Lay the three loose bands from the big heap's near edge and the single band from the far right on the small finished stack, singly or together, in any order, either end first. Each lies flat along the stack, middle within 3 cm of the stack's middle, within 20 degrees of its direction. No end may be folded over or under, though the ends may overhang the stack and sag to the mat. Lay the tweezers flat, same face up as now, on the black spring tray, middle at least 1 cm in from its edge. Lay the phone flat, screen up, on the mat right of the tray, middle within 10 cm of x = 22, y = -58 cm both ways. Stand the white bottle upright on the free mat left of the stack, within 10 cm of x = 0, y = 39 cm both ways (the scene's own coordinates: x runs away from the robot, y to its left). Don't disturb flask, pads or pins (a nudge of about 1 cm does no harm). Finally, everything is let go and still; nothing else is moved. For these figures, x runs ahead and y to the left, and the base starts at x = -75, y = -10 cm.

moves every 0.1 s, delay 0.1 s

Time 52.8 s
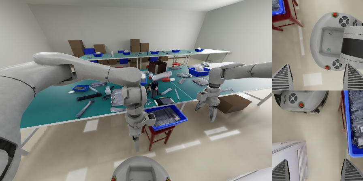C534 R630631348504598479484521596119e624526284 L496630306500600498511498401119e430513319 E500536

B520510499
B520510499
B520511499
B520511499
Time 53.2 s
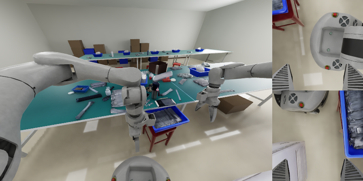C535 R629631347504598479484521596119e623526283 L495630305500600498511498401119e429512317 E500536

B520511499
B520511499
B520511499
B520511499
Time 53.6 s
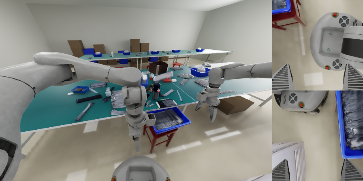C535 R631631351504598479483521596119e626526287 L498630307500600498512498401119e431512318 E500536

B520510499
B520510499
B520510499
B519511499
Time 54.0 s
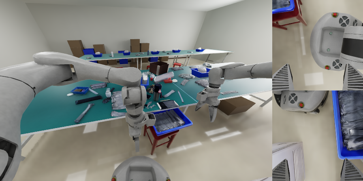C535 R632630346503598479485521597119e625525282 L497630305500600498510498400119e431512318 E500536

B520511499
B520511499
B520511499
B520511499
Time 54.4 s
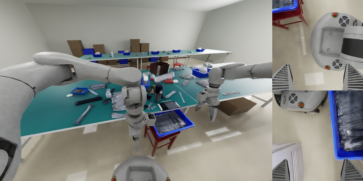C534 R631629349504598479484521596119e625524285 L498629307500600498511498401119e431511319 E500536

B520510499
B520510499
B520510499
B520511499
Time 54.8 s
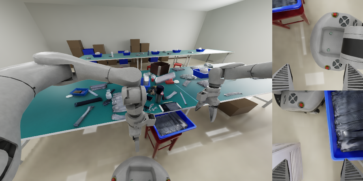C534 R632629349504598479484521596119e626524285 L499628306500600498511498401119e432511318 E500536

B520511499
B520511499
B520511499
B520511499
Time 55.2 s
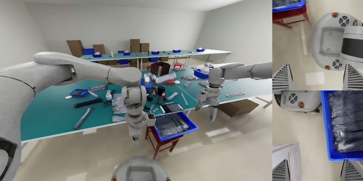C535 R633629349504598479483521596119e628524285 L500629305500600498512498401119e434511317 E500536

B520510499
B520510499
B520510499
B520511499
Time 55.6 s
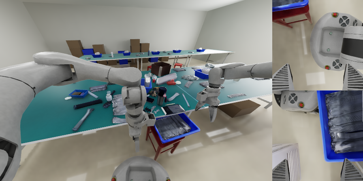C534 R631629347503598479485521597119e625524283 L497629306500600498510498400119e431511319 E500536

B520511499
B520511498
B520511499
B519511499
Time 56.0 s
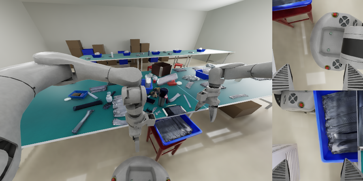C535 R631630348504598479484521596119e625525284 L497630306500600498511498401119e431512318 E500536

B519510499
B519510499
B520510499
B520511499
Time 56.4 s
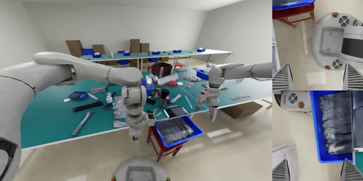C534 R630628349504598479484521596119e624523285 L496628307500600498511498401119e430510319 E500536

B520511499
B520511499
B520511499
B520511499
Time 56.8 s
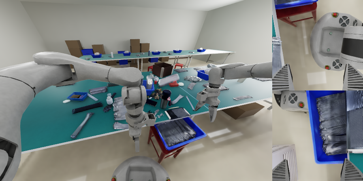C535 R630629353504598479484521597119e623524289 L496629311500600498510498401119e429511323 E500536

B520511499
B520510499
B520510499
B520510499
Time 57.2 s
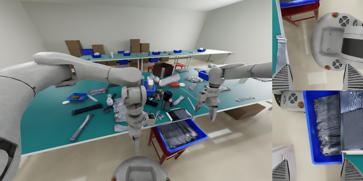C535 R633628347504598479484521596119e627523283 L499627305500600498511498401119e433509317 E500536

B520511499
B520511499
B520511499
B520511499
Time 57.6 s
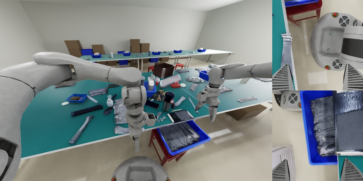C535 R630631345503598479485521597119e623526281 L496631305500600498510498400119e429513318 E500536

B520511499
B520511499
B520511498
B520510498
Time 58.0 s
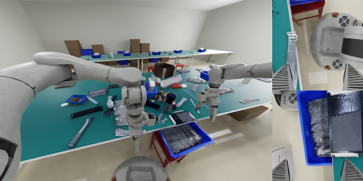C535 R631631350504598479482521596119e626526285 L498631305500600498513498401119e432513316 E500536

B520510499
B520510499
B520511499
B520511499
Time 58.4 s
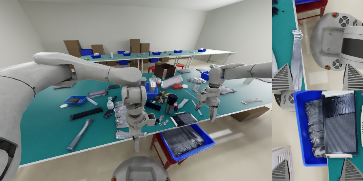C535 R628631347504598479484521596119e622526283 L494631305500600498511498401119e428513317 E500536

B520511499
B520511499
B520511499
B520511499
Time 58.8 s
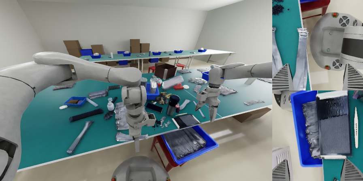C535 R633627347504598479484521596119e627522283 L499627305500600498511498401119e433509317 E500536

B520510499
B520510499
B520510499
B520511499
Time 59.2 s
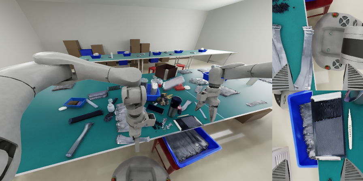C535 R632628348503598479485521597119e625523285 L498628307500600498510498401119e431510320 E500536

B520511499
B520511499
B519511499
B519511499
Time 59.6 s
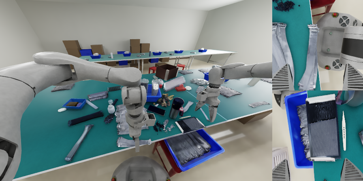C535 R630630349504598479484521596119e624525285 L496630306500600498511498401119e430512318 E500536

B519511499
B520510499
B520510499
B520510499
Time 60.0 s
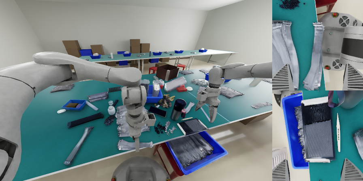C535 R631631349504598479483521596119e625526285 L497631306500600498511498401119e431513318 E500536

B520511499
B520511499
B520511499
B520511499
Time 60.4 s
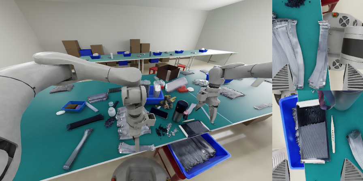C534 R632631346504598479484521596119e626526282 L499631304500600498511498401119e432513316 E500536

B520511499
B516508499
B511506499
B507504499
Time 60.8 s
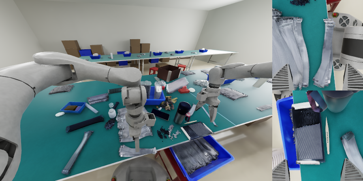C534 R629628351504598479483521596119e624523286 L496627308500600498512498401119e429510319 E500536

hold
hold
hold
hold
L506505504500500500460
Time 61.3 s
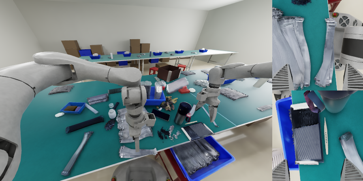C535 R633631345504598479483521596119e627527281 L499631302500600498511498401119e434514314 E500536

L511510508501500500460
L520518514500499500460e525503506
L527524519500499500460e533505507
L534527525501499500460
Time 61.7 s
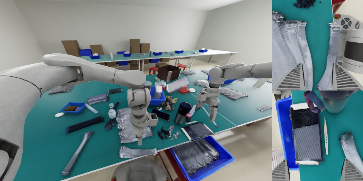C535 R633631345504598479483521596119e627527281 L506638308500600499513499401041e441517315 E500536

L537531525500499500484
L531530518
L524527512e534510501
L512524504e525499499
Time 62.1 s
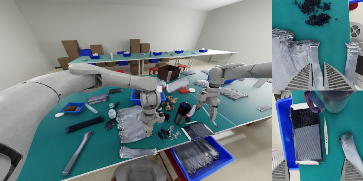C535 R633631345504598479483521596119e627527281 L518650316500600498514498401024e453524317 E500536

L508517505
L503513502
L501511499
L500506499e508491499
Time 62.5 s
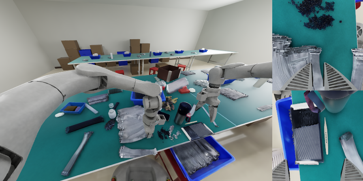C535 R633631345504598479483521596119e627527281 L520655317500600499513499401024e458524317 E500536

L500503499e508488499
L501499501
hold
hold
